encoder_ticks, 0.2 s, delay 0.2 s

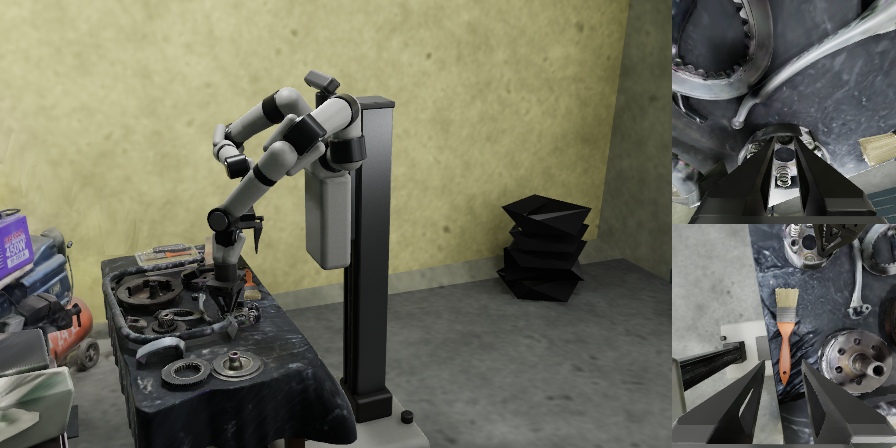R joints -51 39 -74 -138 59 67 10, 285 59 91, 4 42 -91, 99 -12 -1, 44. L joints -88 45 -112 -91 89 43 -3, 386 250 16, 0 1 -100, -61 -79 -1, 23. Torso joints 537. Base. Camera 685 1802 816, -33 -88 -34, -93 35 0
1468,2487,1201,481,2717,2808,2157,44,1050,2556,773,1018,3058,2540,2014,23,537,0,0,2048

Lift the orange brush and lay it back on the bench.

1468,2487,1201,481,2717,2808,2158,45,1053,2553,774,1021,3058,2538,2015,35,537,0,0,2048
